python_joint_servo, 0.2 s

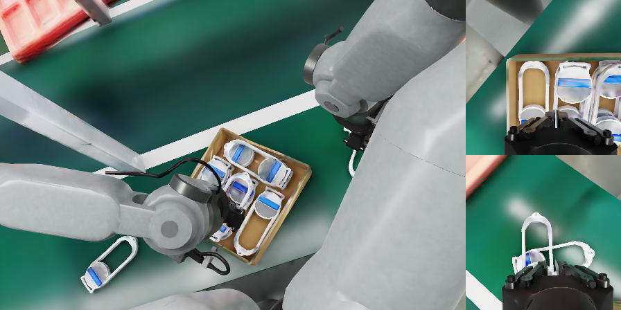R joints 69 51 -158 118 -73 27 -9, 285 -397 48, -4 -17 -98, -64 76 -11, 16. L joints 158 85 -92 -115 40 -17 64, 241 -103 61, 12 -13 -98, 74 67 0, 5. Camera 70 -241 865, 33 14 -93, -28 -93 -23
right.servo_j([1.213, 0.897, -2.757, 2.052, -1.266, 0.474, -0.150])
right.gripper.move(0.016)
left.servo_j([2.755, 1.485, -1.602, -2.007, 0.691, -0.299, 1.111])
left.gripper.move(0.005)

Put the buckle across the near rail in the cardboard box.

right.servo_j([1.154, 0.863, -2.731, 2.026, -1.284, 0.469, -0.174])
right.gripper.move(0.014)
left.servo_j([2.776, 1.489, -1.582, -1.990, 0.719, -0.291, 1.098])
left.gripper.move(0.000)
